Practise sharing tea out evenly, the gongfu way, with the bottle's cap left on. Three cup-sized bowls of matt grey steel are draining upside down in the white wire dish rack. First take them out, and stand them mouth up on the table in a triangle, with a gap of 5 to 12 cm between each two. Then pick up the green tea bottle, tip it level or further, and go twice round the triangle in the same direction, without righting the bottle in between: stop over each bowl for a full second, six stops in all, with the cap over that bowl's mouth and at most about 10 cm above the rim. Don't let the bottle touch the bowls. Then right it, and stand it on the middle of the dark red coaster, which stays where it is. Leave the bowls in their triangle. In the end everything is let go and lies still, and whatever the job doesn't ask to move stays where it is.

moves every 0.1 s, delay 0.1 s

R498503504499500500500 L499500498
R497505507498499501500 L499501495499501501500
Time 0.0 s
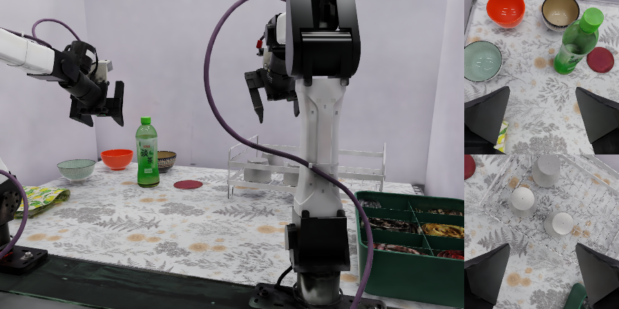C513 R531534502497564577597485517087 L417542526515548586599496484087

R493511515495498502500 L497501490498503501500
R490513522493498503500 L495501484497504502500
R487510526493497503500 L494500480497506502500
R486509525493497504500 L493498478497506503500
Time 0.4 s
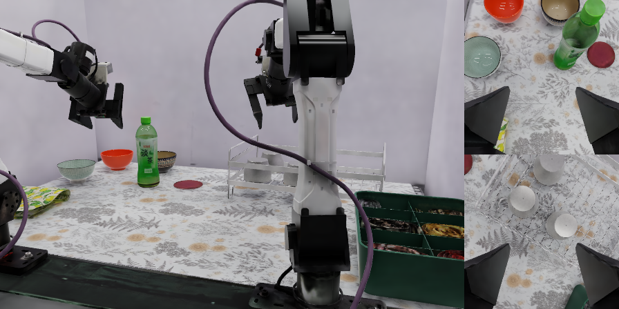C513 R531539506496568573597486518087 L417544523516551585598497483087

R485508520493497504500 L492499479497506503500
R486507518493497504500 L492501480496506503500
R487507515494498504500 L492503481496506503500
R488506513494498504500 L492503483496505503500
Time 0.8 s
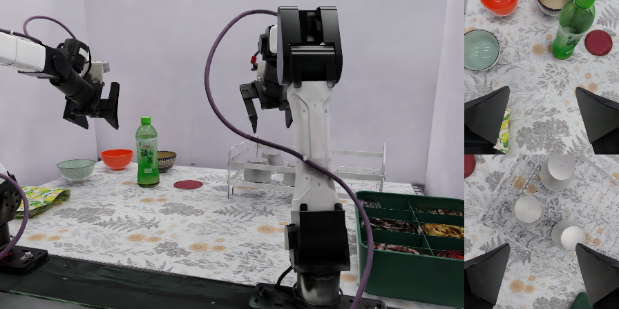C513 R528543513493573567597490522087 L415543518520553582597497478087

R489506510495498504500 L493502484497505503500
R490504510495498503500 L494501485497505503500
R490503509496498503500 L494501485498504503500
R490503509496498503500 L494501486498504502500
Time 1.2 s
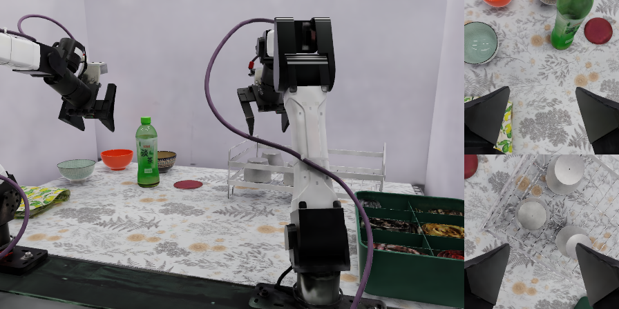C513 R526547518490577563597493524087 L414544513523557579596499474087

R490503508496498503500 L493501486498504502500
R491503508496498503500 L493500487498504502500
R491503508496498503500 L493501487498504502500
R491503506496498503500 L494501487498504502500
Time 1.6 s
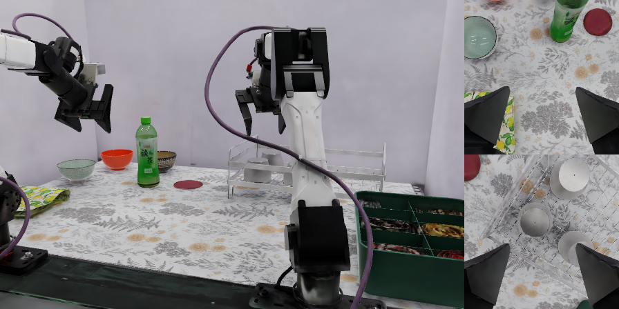C513 R524548521488579560597495525087 L413544510524559577596499471087

R492502504496499503500 L495501489498503502500
R492503503496499502500 L495501490498503502500
R492502503497499502500 L495500491498503502500
R492502503497499502500 L495500492499503502500
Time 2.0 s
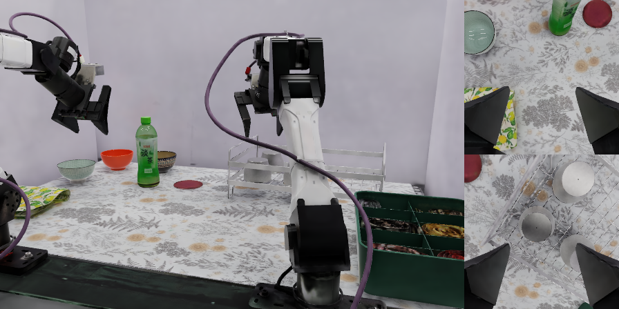C513 R523550523487581558596497526087 L413545507525561575595500469087

R493502501497499502500 L496498493
R494500501498499502500 L496497495
R495500500498499502500 L497497496
R495498499 L497498497
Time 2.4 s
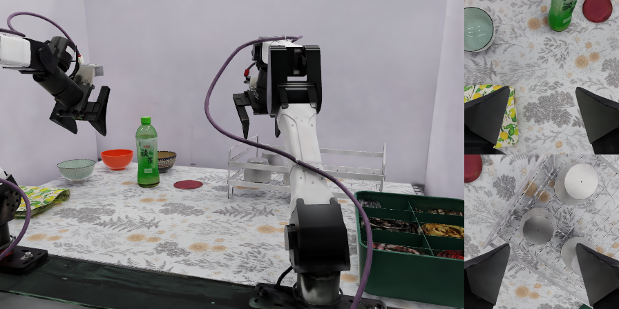C513 R522551524486582556596498527087 L412545506525562574595500467087

R495497500 L497499498
R496498499 L497499498
R496497500 L497499498
R496498500 L497499498
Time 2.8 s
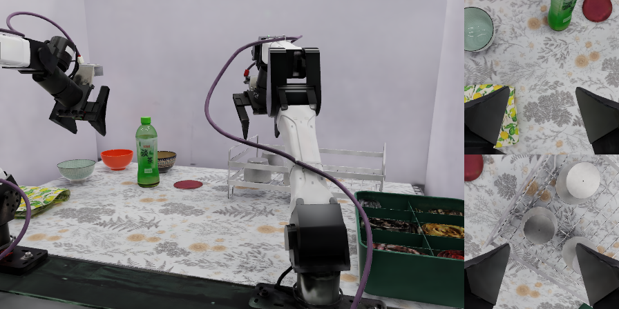C513 R522551524485582555596499527087 L412545505526562574594501467087

R497499500 L498499499
R498500500
hold
hold
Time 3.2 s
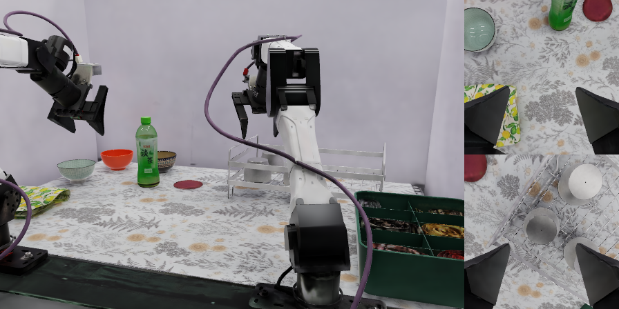C513 R521550524484582555596500528087 L411544505526561575594501467087

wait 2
R500504500500498500500
R500509500500496500500
R499519500500494500500
R500525500501492500500
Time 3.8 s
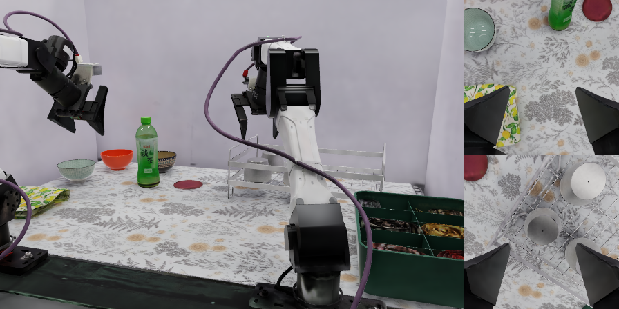C513 R520555523483584552596502529087 L411544505526561575594501466087

R500520501504492499500
R500505505509493499500
R500493509513494500500
R501490511513496500500
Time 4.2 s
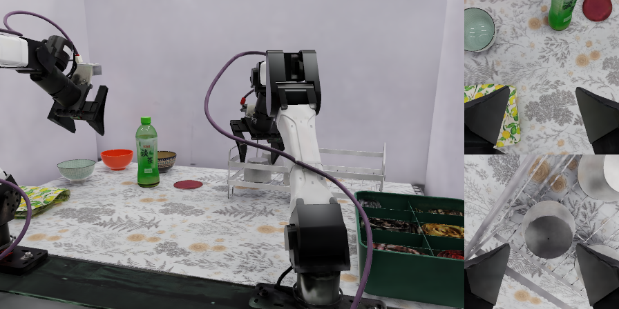C513 R520570521481587544594504533087 L411544505526561575594501466087

R501494511512497500500
R501499509510497499500
R502503507509498499500
R502502506508498499500
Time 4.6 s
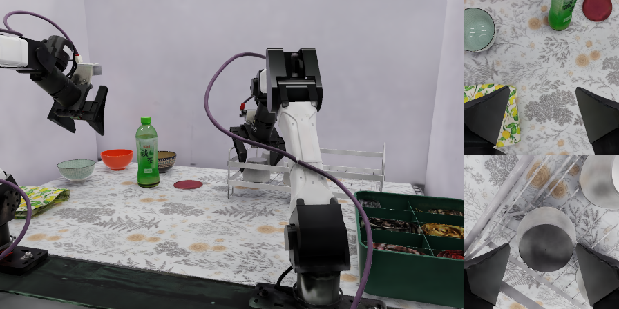C513 R520575522480585548594503534086 L411544505526561575594501466087

R502499505507498499500
R502500502505498499500
R502498500504498499500
R502496498503498499500
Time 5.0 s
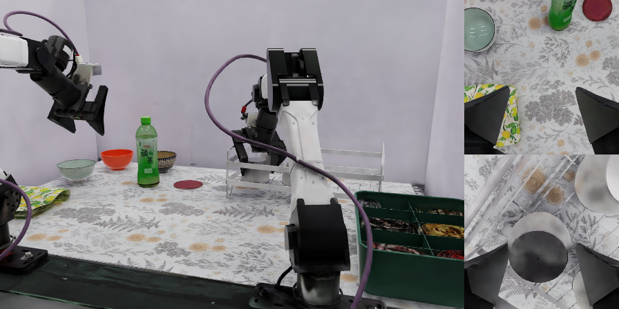C513 R520577525480583552594502534086 L411544505526561575594501466087

R502495496502498499500
R502494495502498499500
R502494495502498499500
R502494495502498499500
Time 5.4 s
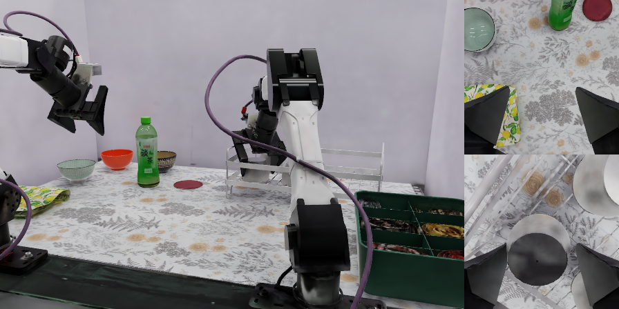C513 R520577525479582554594501534086 L411545505526561575594501466087

R502494495501498498460
R501495496500498498460
R501495498500499499460
R501495499500500499460
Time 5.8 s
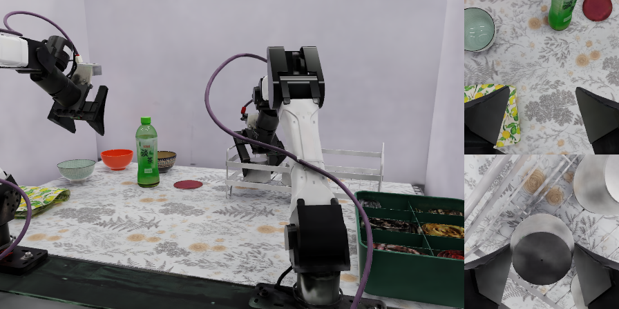C513 R520577524479582553593500536077 L411545505526561575594501466087

R501495499500500500460
R501489499 L506497499499500498460
R501484500 L512494499498501497460
R500471501 L525487498497502494469
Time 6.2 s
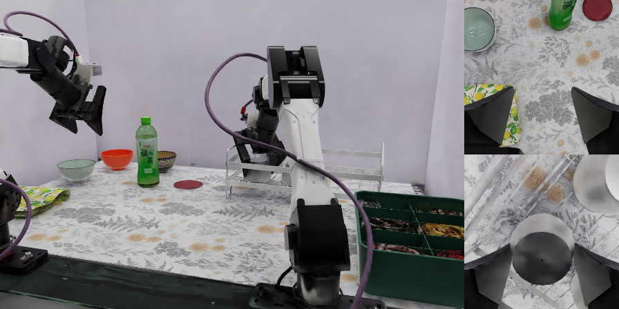C513 R520577523479583552593501536077 L411545505526562574594500467062

R499458503 L537478497497503491495
R499459506504500500490 L534472499499502491500
R499458506504501501490 L534468500500501489500
R499460502 L535469498498500488500
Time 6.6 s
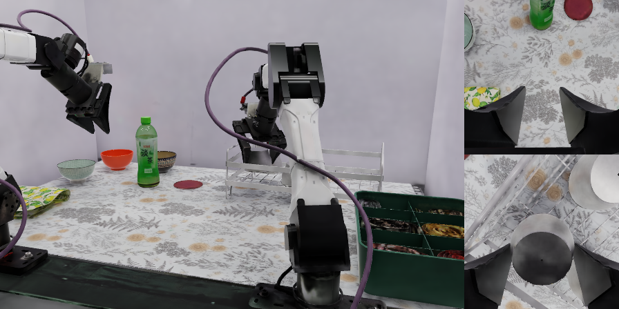C513 R520569523479583552593500537077 L420543504533564570593493463045

R499462502 L536471498497501488500
R493460498503501504490 L541470497497502487500
R488465491502502507490 L542469496496502485500
R488476489500502507490 L535472496496502486500
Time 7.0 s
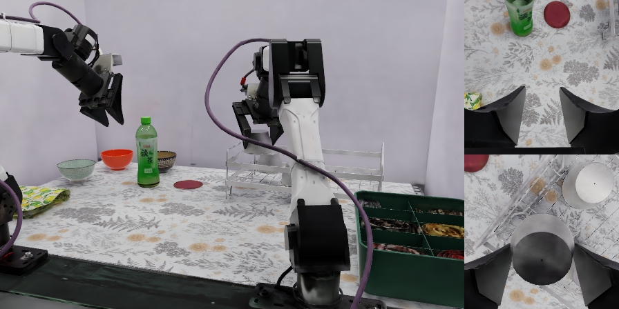C513 R520556522479582553593500537077 L431538504540563566591481463045

R481470485502502511490 L535472495496503485500
R474467482505503515490 L535473494496504485500
R472470481505503516490 L533475495496504486500
R469468483507504520490 L536474494495506484500
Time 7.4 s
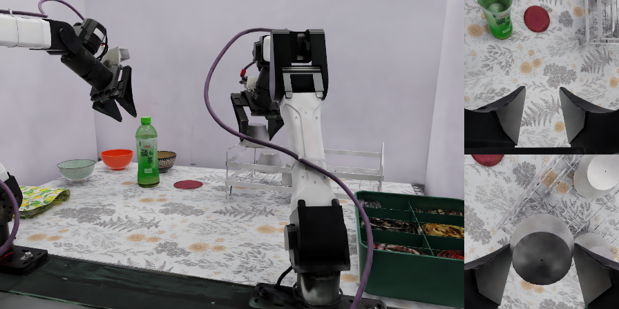C513 R517550515474581552593507536077 L439534503547562563588471463045

R466466489510504523490 L537473494495507482500
R473476496508504519490 L530474495496506484500
R472476497508504521490 L532473495497506483500
R470474499509504523490 L533470496497507481500
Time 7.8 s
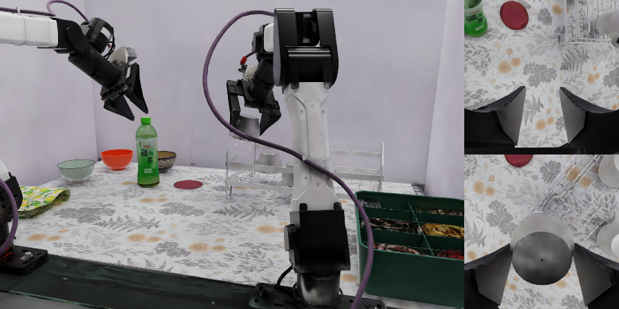C513 R510543506464575556592519534077 L446533501556561556583458463045

R468477495509504526490 L536468496496508478500
R467473494510504528490 L537467497495509477500
R468469499512504529490 L536467496495510476500
R469469502512504530490 L534466496495510476500
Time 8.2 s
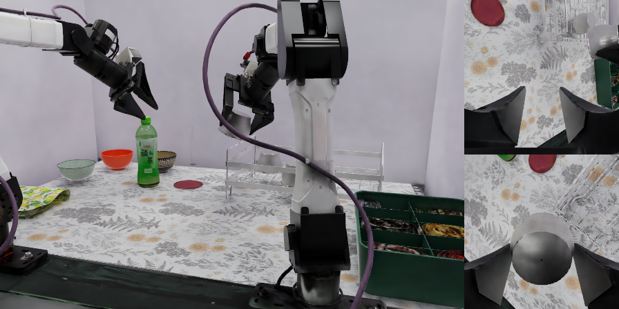C513 R503539499451563561587538530077 L455531500569556546572440465045

R472471505512504531490 L530467496495510475500
R473474506512504531490 L527469497495510476500
R475474507512504532490 L523473497494509477500
R476473507512504532490 L521479496493510478500
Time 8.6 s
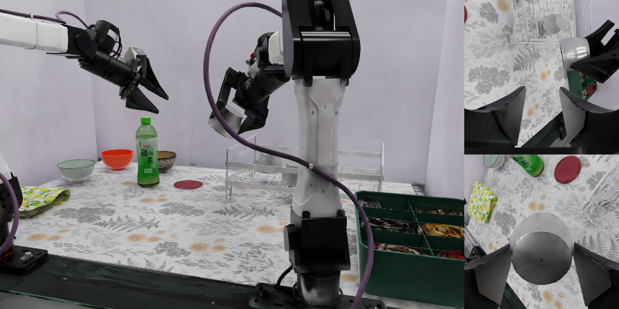C513 R498537496443549566579555528077 L461526500580545539558426466045

R478471507513504532490 L519483494492510479500
R479469507514503531490 L518483495492510479500
R481468506514503531490 L517481495492510479500
R483467506514503531490 L516479495492510479500
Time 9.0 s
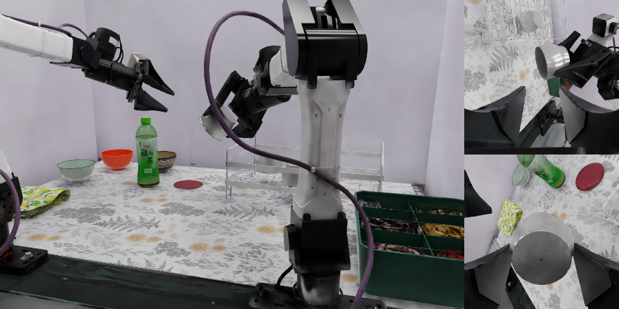C513 R493537494437531571565572527077 L466525499589534530542414472045

R485466504515504531490 L515479495492510479500
R486466502515504531490 L514479495492510480500
R488465501515505530490 L512479495493510480500
R491466502514505529490 L511478495494509481500
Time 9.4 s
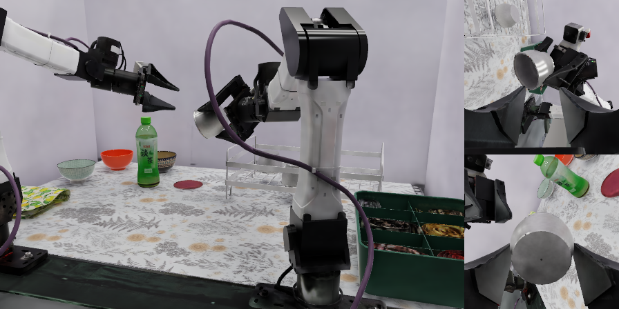C513 R489535492434510574546584529077 L470523499595521521525405480045

R495470505512505525490 L508479495496508484500
R497476506510506524490 L507479495496507485500
R498483505508506525490 L507479495496507485500
R499488505506506520490 L505484495497506488500
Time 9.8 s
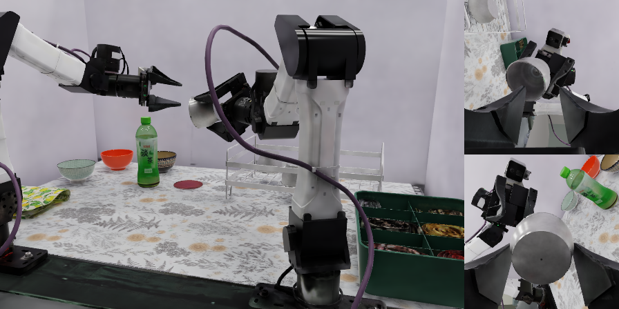C513 R486529491436491576529589535077 L472520499598509515511401487045

R500489505506505518490 L505486495498505490500
R503487506506505515490 L504486495499505492500
R503488506506505512490 L503487495501504494500
R503493506504504509490 L503491495502503496500
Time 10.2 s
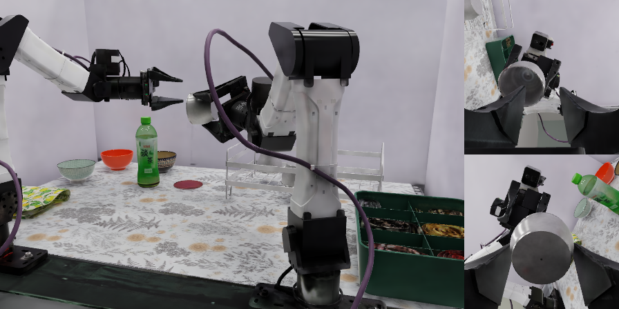C513 R485527490440480577518591538077 L473518499599500512501400492045

R503497507502503507490 L502493495502502497500
R503499507502503506490 L502495496502502498500
R503501507501503505490 L502496496502502498500
R503501506501502504490 L502497496
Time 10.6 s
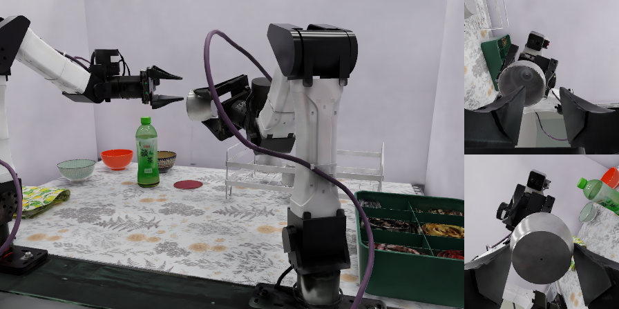C513 R486527491442477578516591538077 L473517499599498511499400491045

R502498503502501503490 L502498497
R501494500503500502490 L501500498
R500495499
R500497499
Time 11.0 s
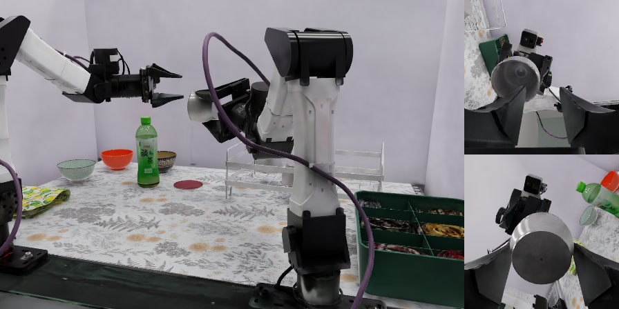C513 R486526492444474579513591540077 L473516498599497510498401490045

hold
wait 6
L505500499
L509501496
L519501492
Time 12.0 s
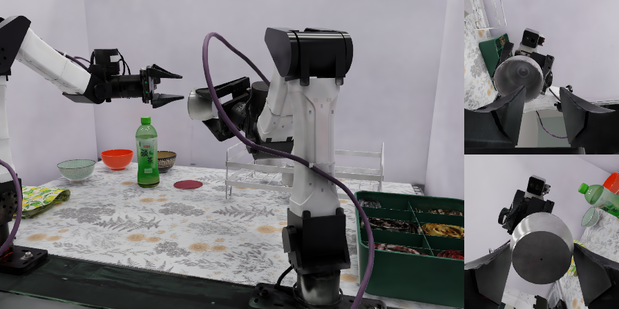C513 R486526492444473578513591540077 L474516498600497509498401490045

L527500489
L529500491
L529500494500497500500
L521498500501495500500
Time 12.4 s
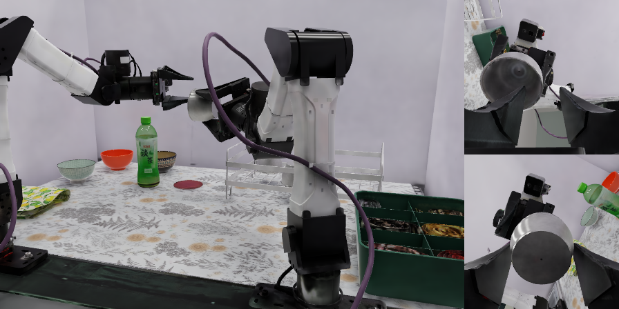C513 R486526492444474579513591539077 L482517491600498505498400491045

L516496504501495500500
L508493507502495500500
L504491508503496499500
L502490508503496499460
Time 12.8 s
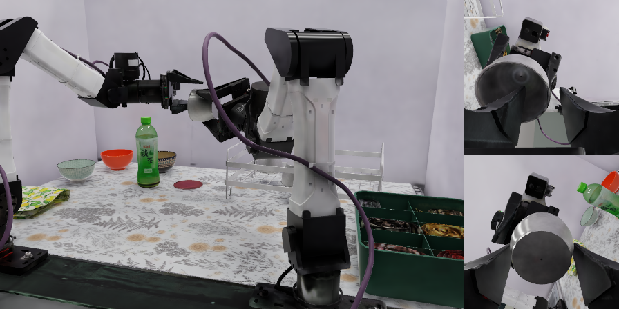C513 R486526492444474579513591539077 L487519490600499506499400494045

L502490507504497499460
L502489506504497499469
R500496500503501498490 L501494506502497500489
R500497500504501498490 L501495506501497500490
